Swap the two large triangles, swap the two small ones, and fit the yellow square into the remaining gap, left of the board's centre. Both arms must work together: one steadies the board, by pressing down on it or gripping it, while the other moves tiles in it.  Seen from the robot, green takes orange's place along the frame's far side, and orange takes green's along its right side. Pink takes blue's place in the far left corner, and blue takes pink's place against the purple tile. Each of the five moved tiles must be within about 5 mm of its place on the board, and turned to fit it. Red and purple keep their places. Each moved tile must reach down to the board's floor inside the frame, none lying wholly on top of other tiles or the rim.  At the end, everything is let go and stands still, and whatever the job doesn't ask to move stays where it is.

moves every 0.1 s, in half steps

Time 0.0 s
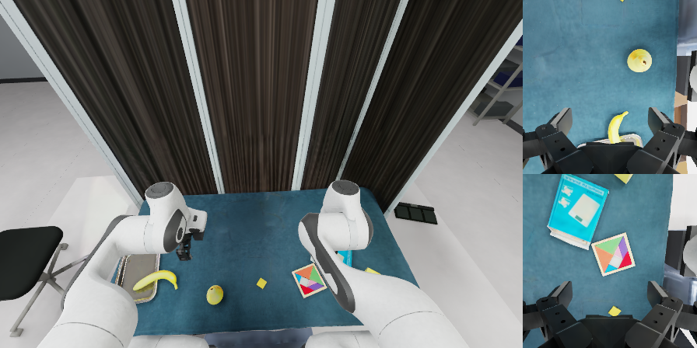C546 R559695343502600497504497400085e561608226 L437692344502600501498501400085e435608224

R494508494502498492460 L500500500500500500470
R488518489507496484460 L500500500500500500470
R479522479511490470460 L511506523500500500472
R475526467516488459460 L520512545500500500486
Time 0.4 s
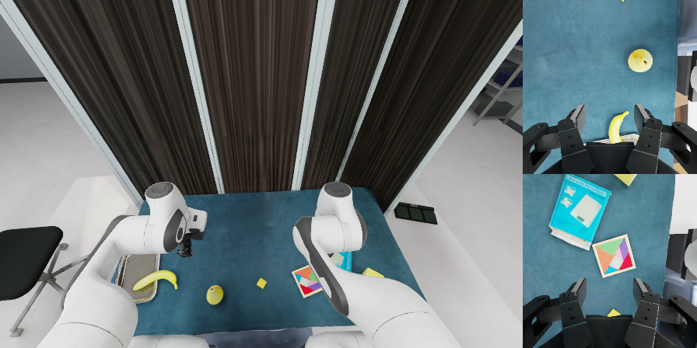C546 R556696343508600499507498400049e559608226 L437692345502600502498502400055e435608225

R476522461518490457472 L539520564
R480516459518490459481 L557528577
R486510463520490461492 L572536585496498498500
R495504474515494473500 L561532567494498498500
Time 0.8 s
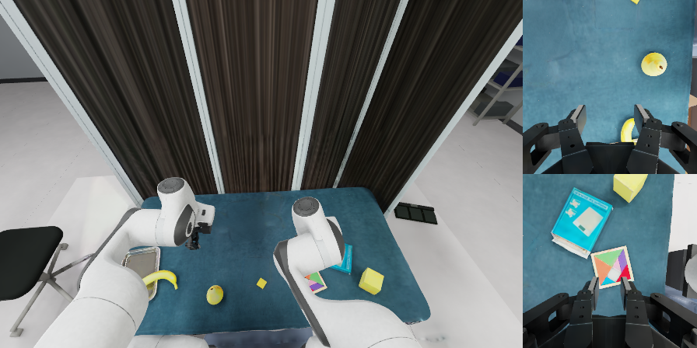C546 R552699338527596505513501401026e557612220 L443694353500600505497505400055e436605233

R497506476515494473500 L569534559494498496500
R495510478513494473500 L576532553494498496500
R493512476513492467500 L588532554
R495512480513494473500 L572526541
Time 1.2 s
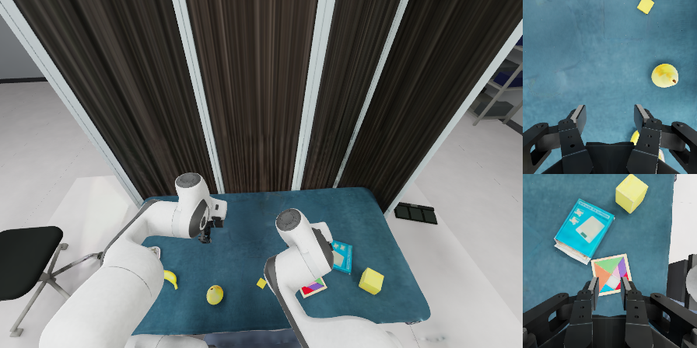C546 R549700335538592510517503402026e556614216 L452697360500600505496505400055e437602242

R493514478513494473500 L579530535498498496500
R495514476513494471500 L583532534
R493518474513494467500 L595536532
R497514478513494473500 L577530523496496496500
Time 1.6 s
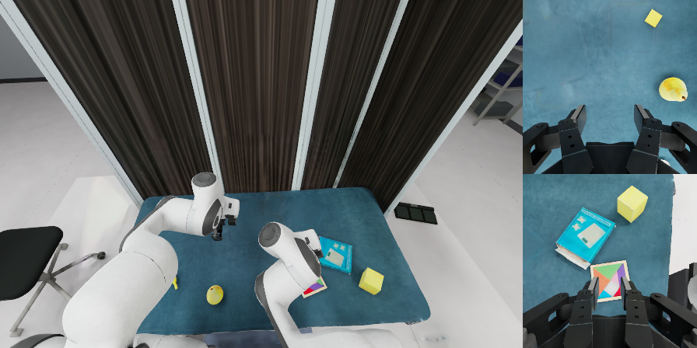C546 R546703333549586515521505402026e555615214 L462701364500600506495506400055e438601249

R497518478511494472500 L583532520496496496500
R497522478511494470500 L587534518498496496500
R495528476511494466500 L597538518
R497524480509496472500 L579532513
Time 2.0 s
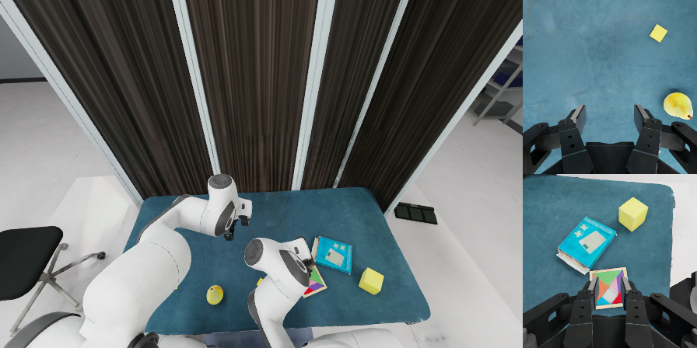C546 R544705330558579520525506403026e554617213 L473704366499600507496507400055e440600254

R493538480507496470500 L584536510496498496500
R491548480507496468500 L586536508496496496500
R485562477506494464500e473458567 L596540506
R489554481503496472500e479458567 L580534505
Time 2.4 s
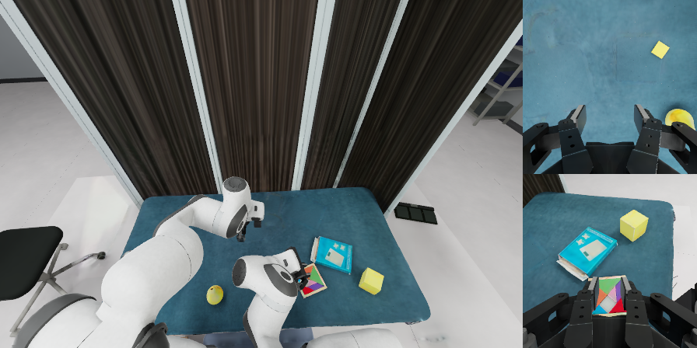C546 R542710327568568526530507405026e551616215 L484707366500600507496507400055e441600259

R487566481501498476500 L582538502498498498500
R487576483499498476500 L584540500
R483588485501498472500 L592544498
R482574491499498480500 L572538499
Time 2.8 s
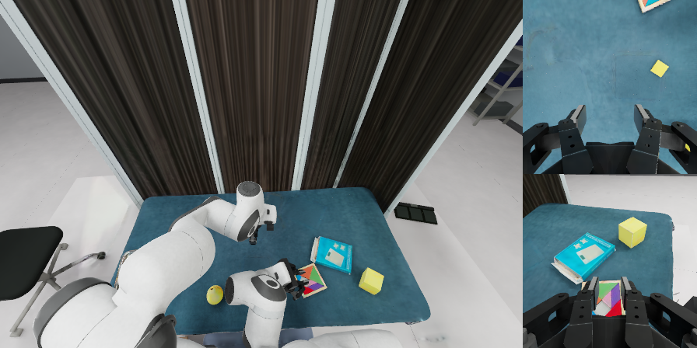C546 R542719324576557530533505406026e545612223 L495711364501600508496508400055e443600264

R480572493499500486500 L574540499
R480564497496502492500 L574544499
R482562497498502492500 L584548496500500502500
R484550497 L570542497
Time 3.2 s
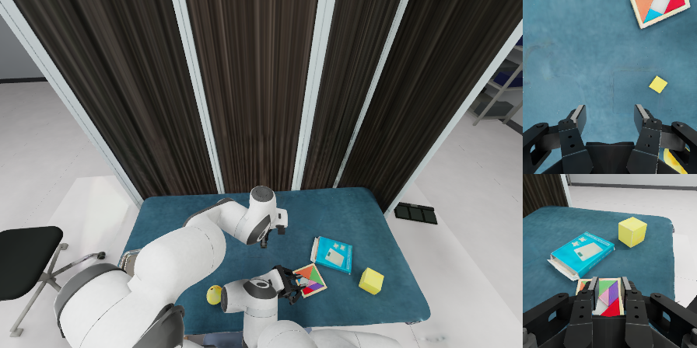C546 R540727323580551531534503406026e538608235 L506716363502600508496508400055e446601269

R484552495498502496500 L574546493
R486550495498500496500 L574548493500498502500
R486552495 L583552490
R488542493498502498500e495482624 L568544493
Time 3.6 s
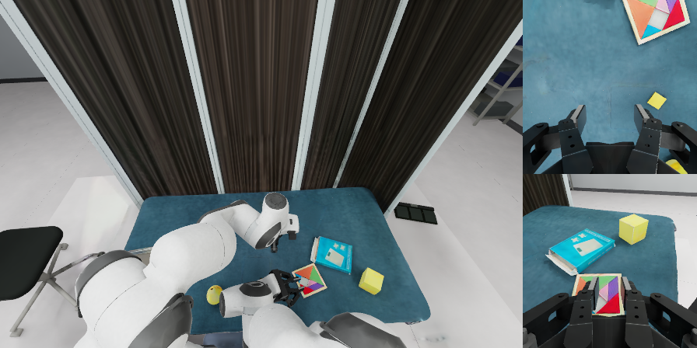C546 R539733323582548532535502406026e532606246 L515720360501600509496509400055e448602275

R488540493498502498500e486492595 L571550489500500500500
R488538493 L573554487
R488540495498502498500 L579560483
R492528500 L565550487
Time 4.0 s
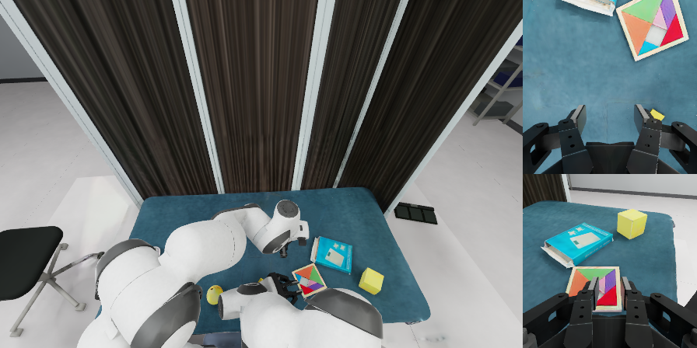C546 R538739321582548530535500406026e528607254 L525726357501600510496510401055e451603281

R494530500 L569554483500500502500
R498532502506502496500 L569558483
R498538502506502494500 L577566477
R502528508506500492500 L563556483
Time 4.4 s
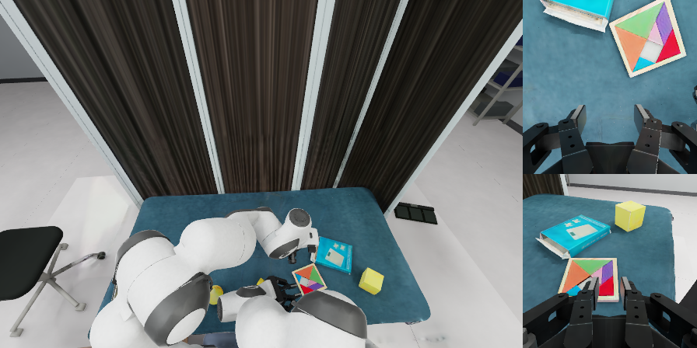C546 R536744320582549529534499406026e523609254 L533732353500599510496510401055e455606287

R503528512506500490500 L563562479
R503530512504500490500 L561568481
R502534510502500492500 L563572479502498500500
R501530512502500494500 L553564482
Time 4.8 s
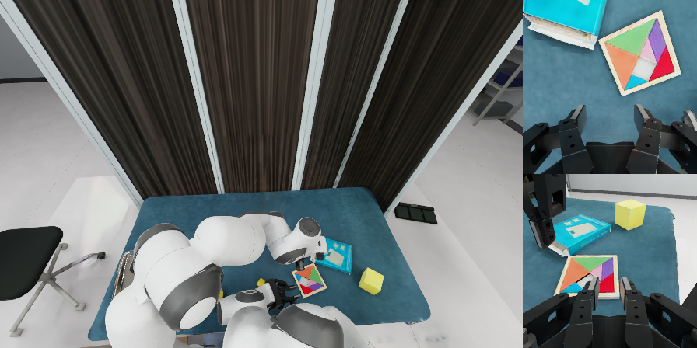C546 R536748320583546531534500406026e515614250 L541739349501599510496510401055e459609292

R501528512502500494500 L547562484
R502528510500500494500 L536556490
R500528508 L530550495
R500526508 L526546495
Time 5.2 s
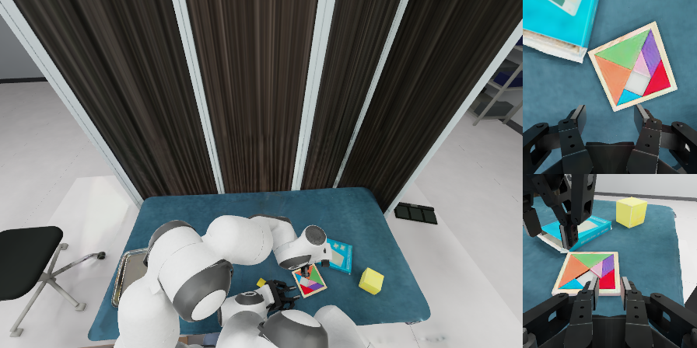C546 R536751320584545531535500406026e511618248 L546745346501599510496510401055e463613296

R500522508 L524542497
R502518508 L520534499
R502518508500500496500e469532483 L518532501
R502518506 L516530501
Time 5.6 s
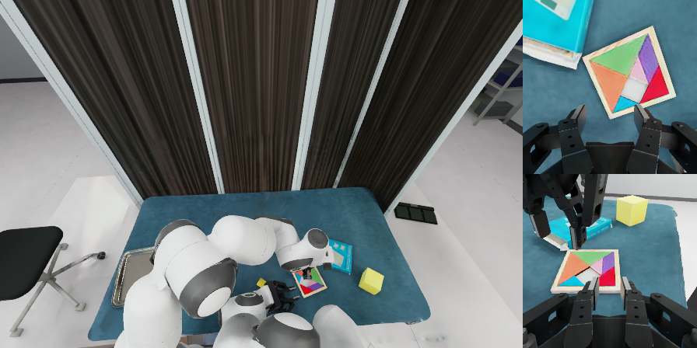C546 R536753320584544531535500406026e508620247 L548748344501599510496510401055e465614297

R500520506 L516532501
R500520508 L516532501
R502520508 L514532501
R502516508 L512528503
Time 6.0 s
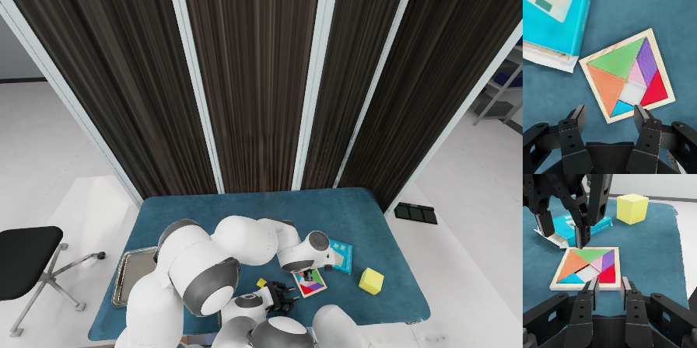C546 R536754320584544532535501406026e507622246 L549750343501599510496510401055e466615298

R502512508 L510524504
R502510508 L510520506
R502510506 L508518506
R502510506 L508516504
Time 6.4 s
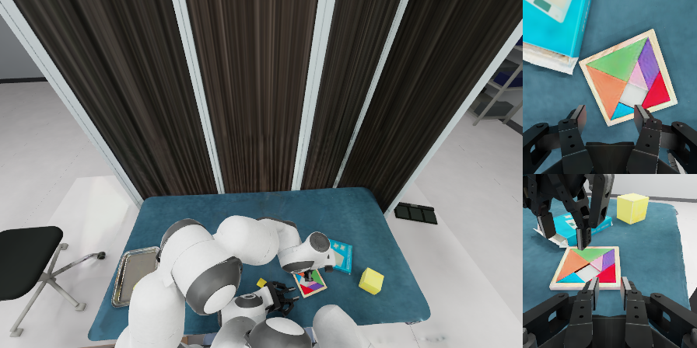C546 R536755320584544531535500406026e506623246 L550752344501599511496511401055e467616299

R502508506 L506512502
R502504506 L504506502
R500502504
L500496502
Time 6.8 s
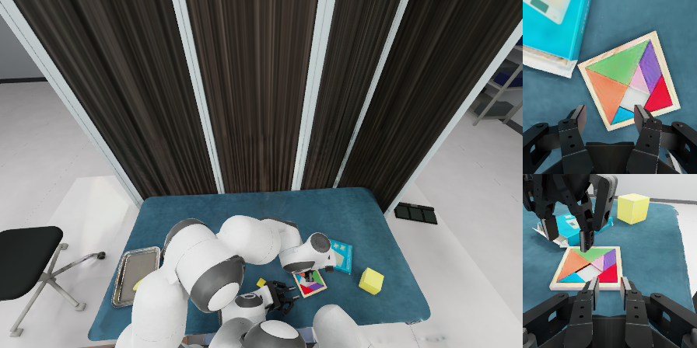C546 R537756321585543531535500406026e504625246 L551754344500599510496510401055e469617300

L498494500
L496496500
L496496498
L496496498
L496496498
L496496498
L496496498
L496496498
L496496498
L496496498
L496496498
L496496498
L496496498
L496496498
L496496498
L496498498
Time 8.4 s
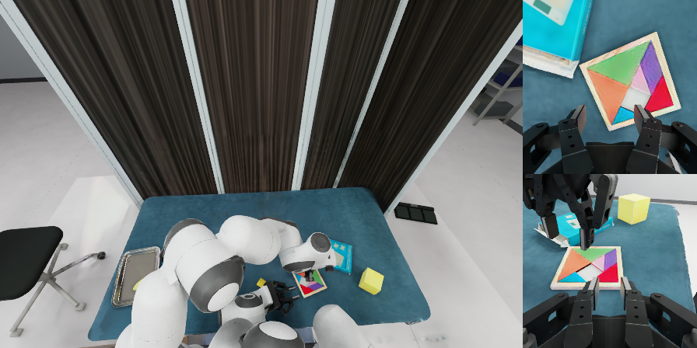C546 R536756321585543532535500406026e504625245 L551753344501599511496511401055e468617300

L496500498
hold
hold
R504498500
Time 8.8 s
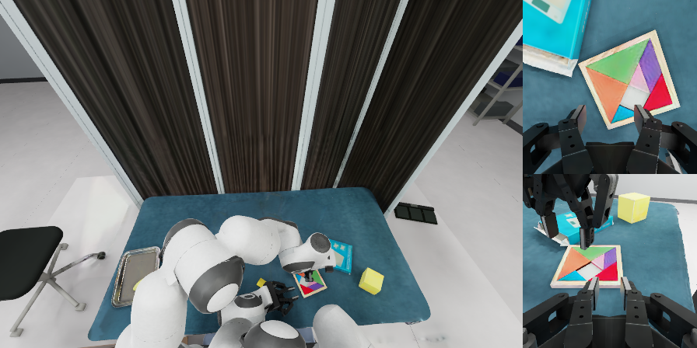C546 R536756321584543531535500406026e504625246 L550753344500599511496511401055e468617300

R504498500
R506498500
R504498500
hold
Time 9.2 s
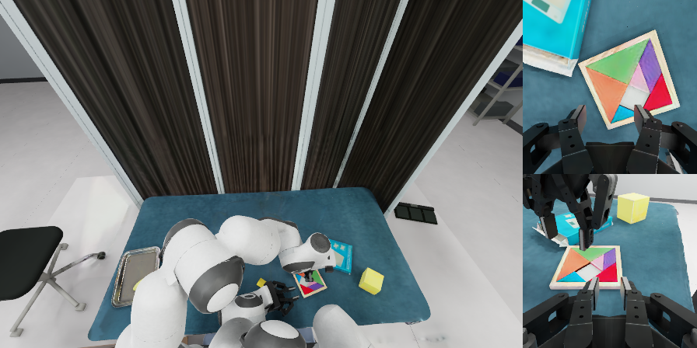C546 R536756321585543531535500406026e504625246 L550753344500599511496511401055e468617300

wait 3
R508504504 L500508502
R518508507 L500518502
R529514513 L500530502
R537518518 L502540502
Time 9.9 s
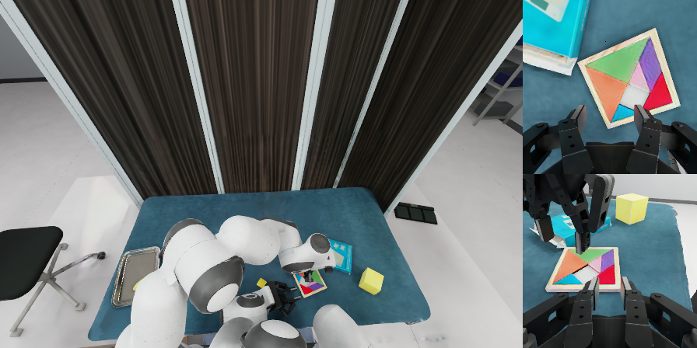C546 R539756320585543530534499406026e504625246 L550754344500599511496511401055e468617300

R537520522 L504546502
R529518523 L508544502
R523518527 L512544503
R519518529504496496500 L514542503
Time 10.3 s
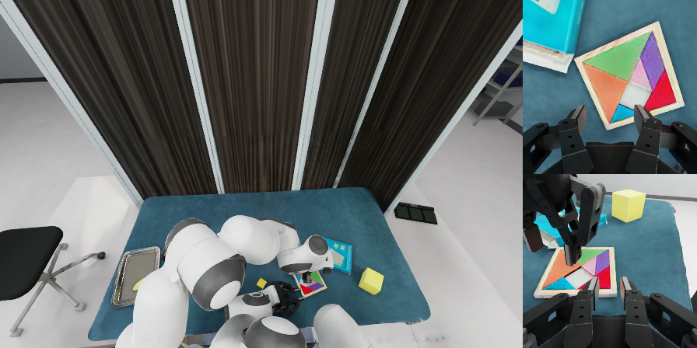C546 R542758320585545528532499405026e503625247 L548757344500599511496511401055e469618301

R519518531504494494500 L514540503
R521520531504494494500 L516538505
R519518531504492492500 L516534505
R519522529504492492500 L516534505
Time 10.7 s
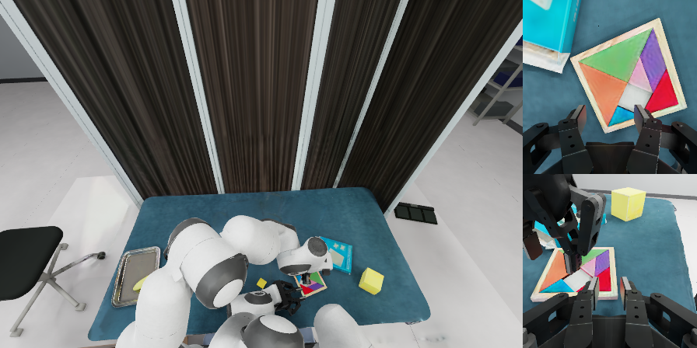C546 R544759321585545528531499405026e502626248 L548759344500599511496511401055e470619302

R517524529504492492500 L518534507
R513522529504492494500 L518532507
R511518526504494494500 L518528507
R509514524504494494500 L518526507
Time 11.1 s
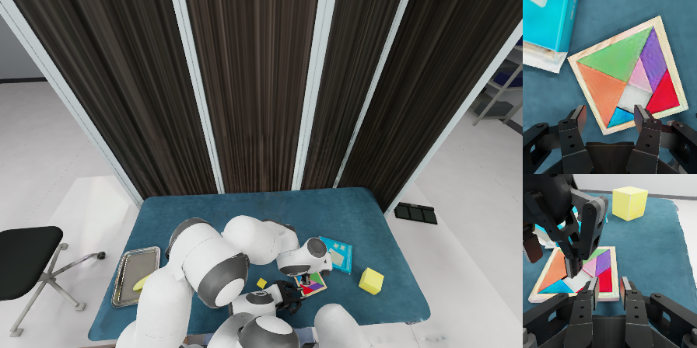C546 R545760322585545528532499405026e501627248 L548761343500599511496511401055e471620303

R507512522504494494500 L518522509
R507514522504494494500 L518522509
R507514522504494494500 L520522509
R507510522504494494500 L518520507
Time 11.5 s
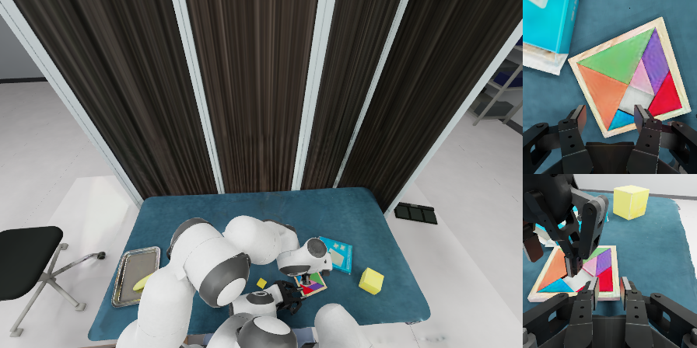C546 R546761322584545529533499406026e500628248 L549762344500599511496511401055e471621303

R505506520504496494500 L514516505
R501502518504496494500 L510510502
R497500512 L504502502
R496498506 L500496502
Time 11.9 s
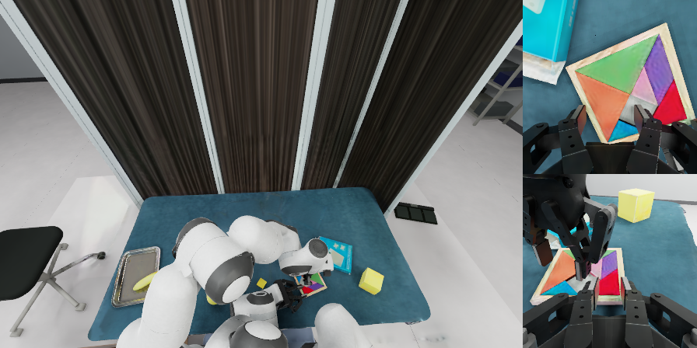C546 R546762325585542532535500406026e497632247 L551764344500599510496510401055e473623305

R496498500 L498492502
R498496496 L496492500
R498496494 L494494500
R500496494 L494494498
R500496494 L494494498
R500496494 L494494498
R500496494 L494494498
R500496494 L494494498
R500496494 L494494498
R500496494 L494494498
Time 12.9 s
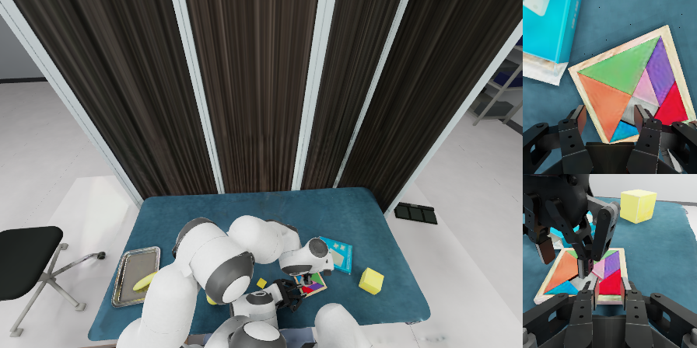C546 R546762325585541532535500406026e497633247 L551764345501599511496511401055e473623305

R500498494 L494496498
R500498494 L494496498
R500498496 L494498498
L496500498
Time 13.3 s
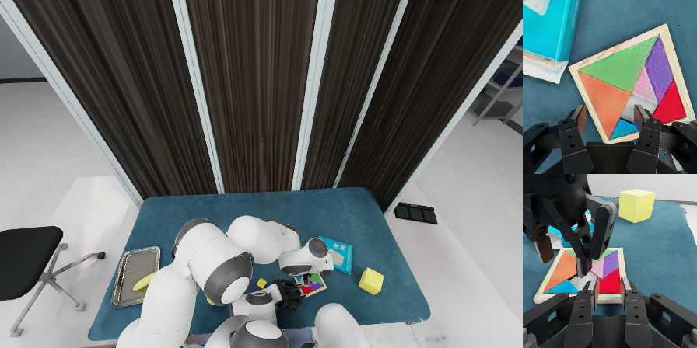C546 R546762325585542532535500406026e497632247 L551763344501599511496511401055e473622304

hold
hold
hold
hold
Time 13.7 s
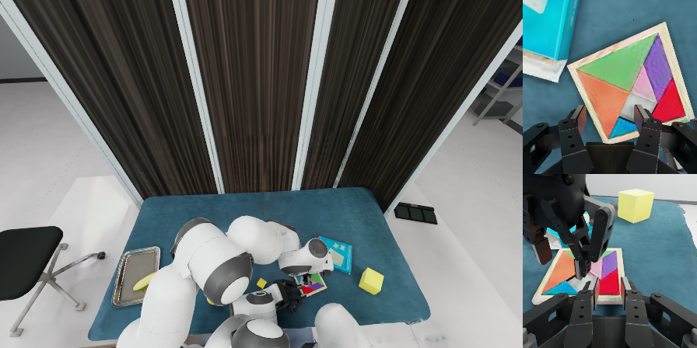C546 R546762324585542531534500406026e498631247 L550763344500599511496511401055e473622304

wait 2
R498506504 L500504502
R498510508 L500508502
R498516508 L500512500
R498520508 L500514500
R498520508 L502518498
R498518508 L504520498
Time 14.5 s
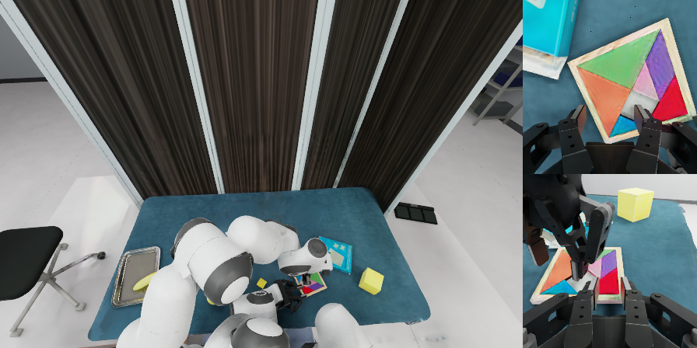C546 R546762324585543531534500406026e497631248 L549764345500599511497511401055e473622304

R494522508 L506518498
R490524506 L508518498
R488530505 L510516498
R488530505 L510516498
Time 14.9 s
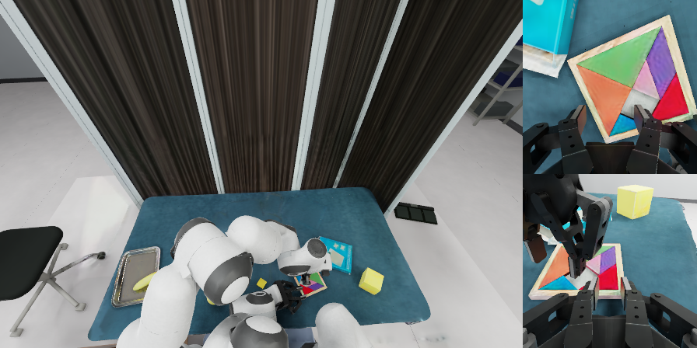C546 R546764324585543530534499406026e497632249 L549764345500599511497511401055e473622304

R488534505 L510516498
R488534505 L510516498
R484540503 L510516498
R482544503 L510514498
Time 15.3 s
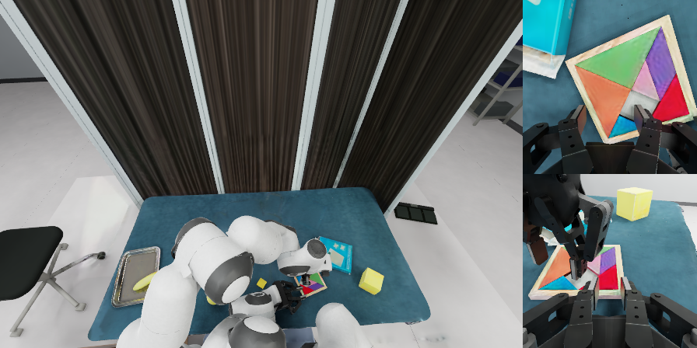C546 R546764324586541531534500406026e496633249 L549765344500599511496511401055e473623304

R480550501 L510510500
R478552499 L508504502
R478552499 L508498504
R478552501498498508500 L508496506
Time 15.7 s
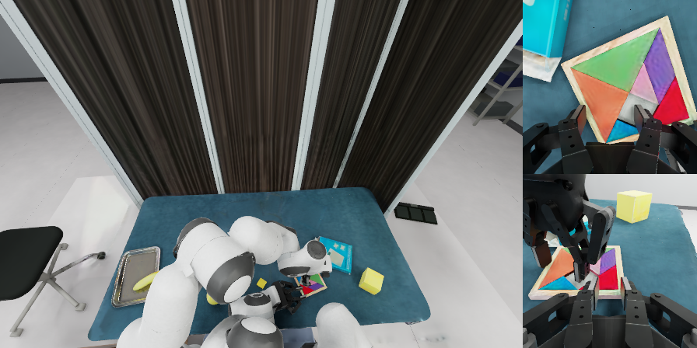C546 R545764324587539531534500406026e495634249 L550766344501599511496511401055e474624305

R478552501498498508500 L506498504
R478552501498498508500
R478552501498498508500
R478552501498498508500 L496500500
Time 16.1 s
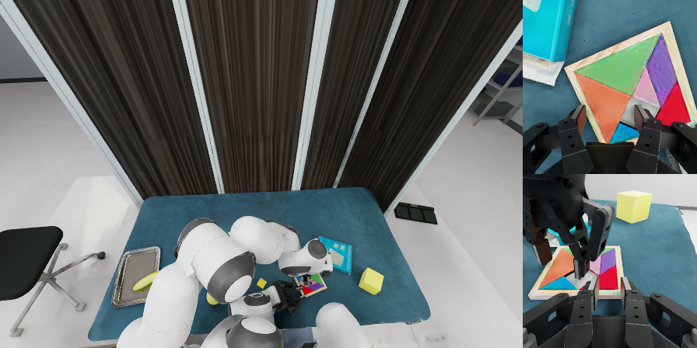C546 R545764324587539531534500406026e495634249 L551766344501599511496511401055e474624305

R478552501498498508500 L496500500
R478552501498498508500
R478552501498498510500
R478552501498498510500
R478552501498498510500
R478552501498498510500
R478552501498498510500
R478552501498498510500 L504498504
R478552501498498510500 L508496506
R478552501498498510500 L510496508
